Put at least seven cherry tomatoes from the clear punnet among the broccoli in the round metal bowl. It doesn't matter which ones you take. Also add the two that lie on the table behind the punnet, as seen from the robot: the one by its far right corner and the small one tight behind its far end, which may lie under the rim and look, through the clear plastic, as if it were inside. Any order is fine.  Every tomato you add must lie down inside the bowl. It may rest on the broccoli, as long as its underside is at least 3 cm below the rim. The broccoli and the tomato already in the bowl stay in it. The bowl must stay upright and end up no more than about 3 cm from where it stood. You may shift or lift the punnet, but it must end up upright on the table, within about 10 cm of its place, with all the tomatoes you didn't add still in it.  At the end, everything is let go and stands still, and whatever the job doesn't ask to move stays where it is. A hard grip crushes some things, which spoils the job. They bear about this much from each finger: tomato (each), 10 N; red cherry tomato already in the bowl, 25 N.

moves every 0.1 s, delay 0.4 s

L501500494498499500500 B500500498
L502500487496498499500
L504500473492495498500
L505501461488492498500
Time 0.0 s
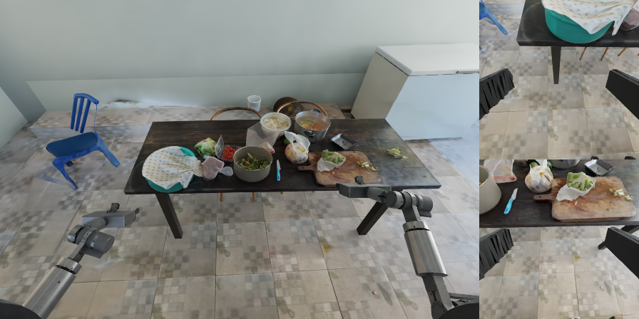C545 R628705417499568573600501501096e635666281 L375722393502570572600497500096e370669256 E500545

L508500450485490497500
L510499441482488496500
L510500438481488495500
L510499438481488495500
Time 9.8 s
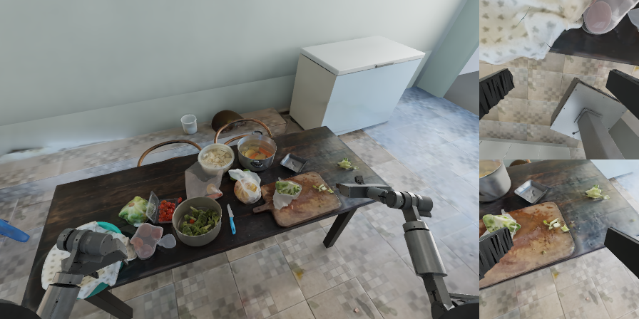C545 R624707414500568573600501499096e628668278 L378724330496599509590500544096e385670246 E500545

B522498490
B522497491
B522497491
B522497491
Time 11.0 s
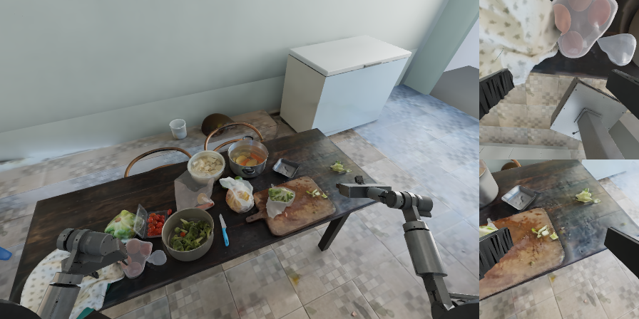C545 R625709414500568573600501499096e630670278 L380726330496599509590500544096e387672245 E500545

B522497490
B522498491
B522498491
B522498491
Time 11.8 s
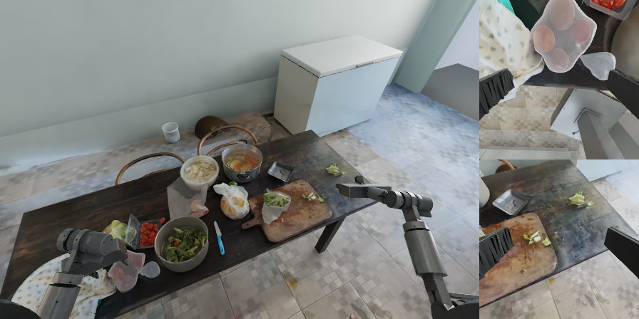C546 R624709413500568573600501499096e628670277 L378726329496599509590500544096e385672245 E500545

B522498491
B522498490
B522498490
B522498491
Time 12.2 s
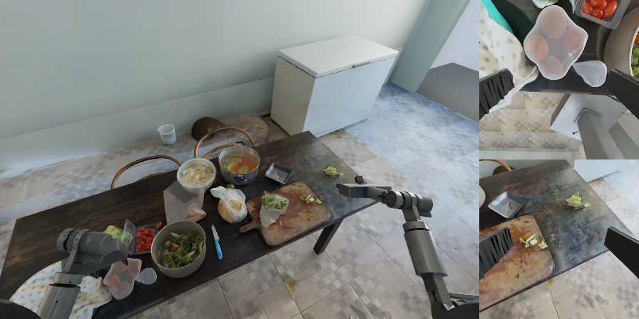C545 R626709414499568573600501501096e632670278 L381726327496599509589500545096e389672242 E500545

B522497491
B522497491
B522497491
B522498491
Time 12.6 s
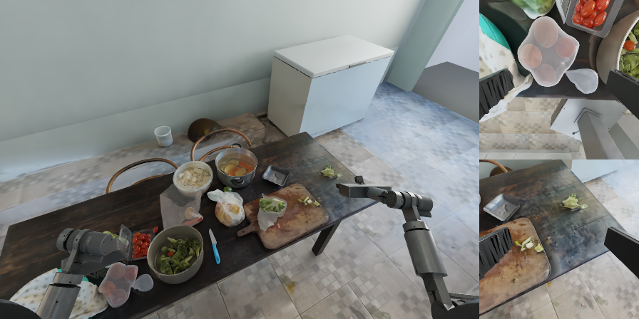C545 R621710414499568573600501500096e627671278 L376727328496599509589500545096e384673243 E500545

B522498491
B522498491
B522498491
B522498491
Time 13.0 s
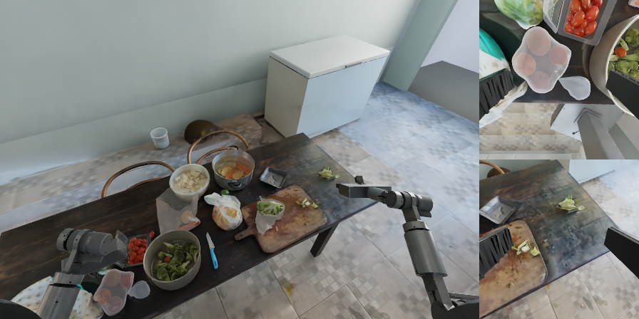C545 R626708413499568573600501500096e632669277 L381725327496599509589500545096e389671242 E500545

B522498490
B522498490
B522497490
B522497491
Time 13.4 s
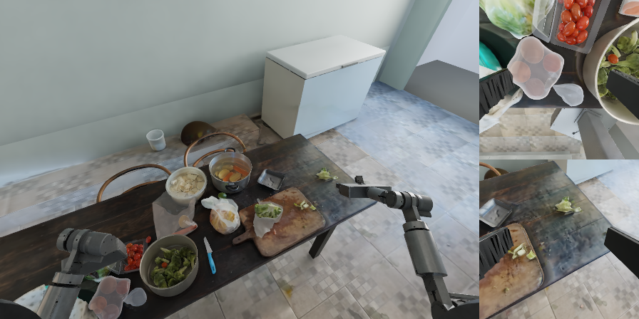C546 R626710416499568573600501501096e633671280 L382727328496599509589500546096e390673244 E500545

B522497491
B522498491
B522498491
B522498491
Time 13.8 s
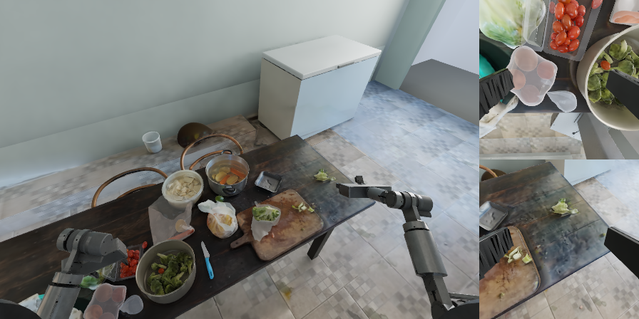C545 R626708416500568573600501500096e631669281 L381726331496600509589500545096e388671247 E500545

B522498491
B522498491
B522498491
B522498491
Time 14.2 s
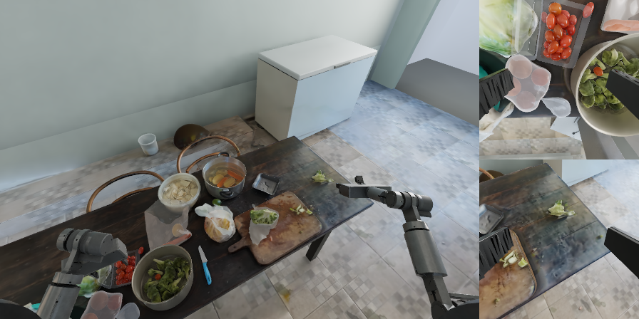C545 R629708412499568573600501500096e635669276 L384725326496600509589500545096e392671241 E500545

B522498491
B522498490
B522498490
B522498491
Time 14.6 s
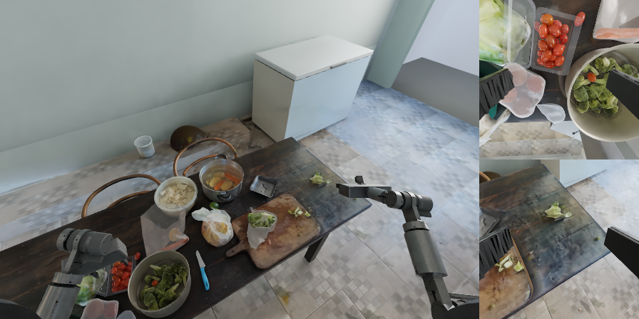C545 R626708416500568573600501500096e631669281 L381726332496600509590500545096e388671247 E500545

B522498491
B522497491
B522497491
B522497491
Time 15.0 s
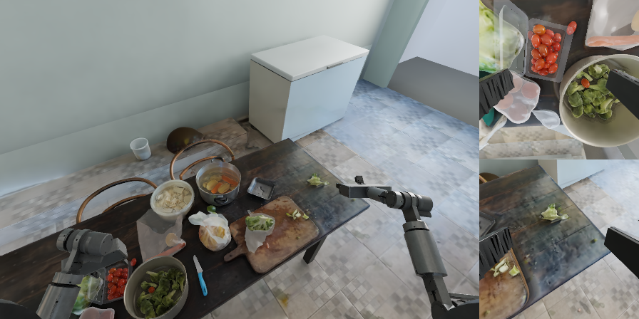C545 R626709410500568573600501499096e630670274 L380726326496600509590500544096e387672242 E500545

B517498493
B512499495
B507500497
hold
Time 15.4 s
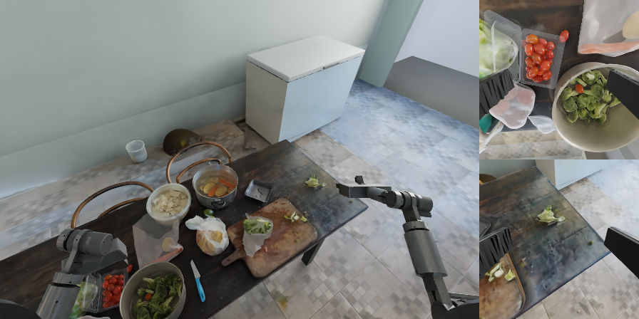C545 R625708419499568573600501500096e631669283 L380725333496600509589500545096e388671248 E500545

hold
hold
hold
L498506503499503500460
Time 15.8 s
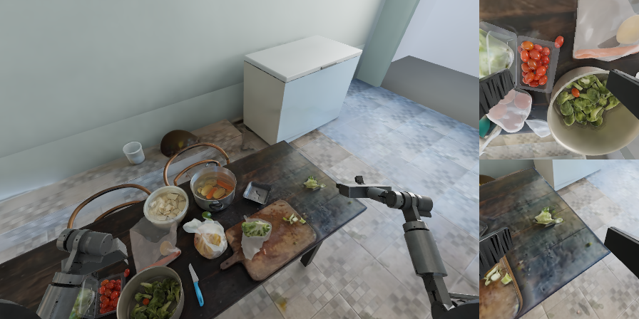C545 R628709416499568573600501500096e634670280 L383726330496600509589500545096e390672246 E500545

L497511505498505500460
L494523511496510499470
L492535516494516498480
L488543519493519499494
L487549522493521499500
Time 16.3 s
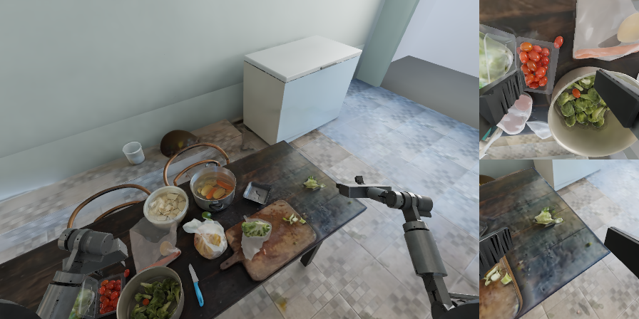C545 R628709416499568573600501500096e634670280 L382729331496600508591500541060e388672248 E500545

L489541518494517499500
L491533514495512499500
L495522510497508499500
L496511506498505500500
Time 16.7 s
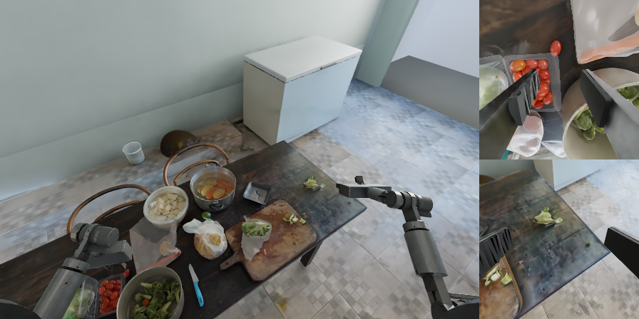C545 R628709416499568573600501500096e634670280 L379748339500600498599500513042e380673259 E500545

L498505502
hold
hold
hold
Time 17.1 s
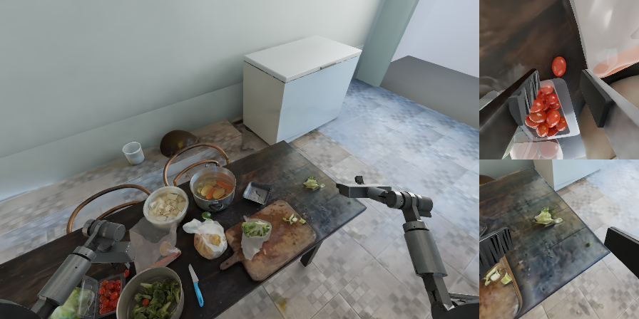C545 R628709416499568573600501500096e634670280 L376758343501600492600499499041e375673268 E500545

L500505500501500499488
L500510499501500499488
L500516497501500500500
L500521498
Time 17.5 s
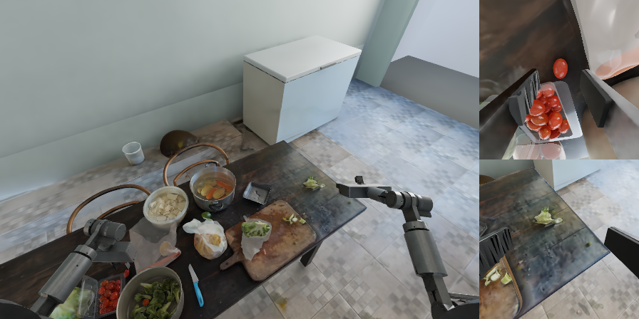C545 R628709416499568573600501500096e634670280 L376759343500600492600499499041e374673269 E500545

L500519497
L500516498500499500500
L500513499
L500510499
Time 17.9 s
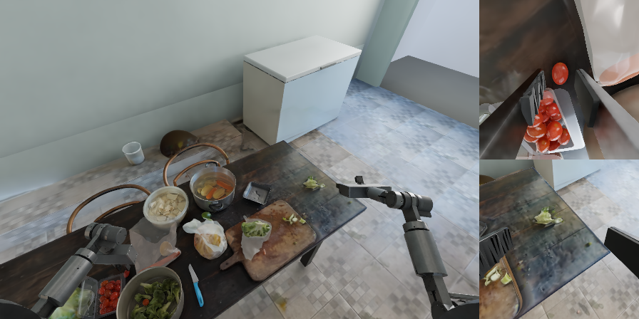C545 R628709416499568573600501500096e634670280 L376766343501600494600499499030e374673268 E500545

L500507499
L500504499
hold
hold
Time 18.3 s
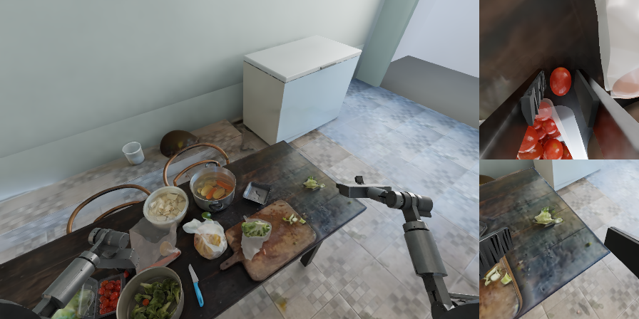C545 R628709416499568573600501500096e634670280 L376772342501600494600499499030e374673269 E500545

hold
hold
L500500500500500500495
L500500500500500500495
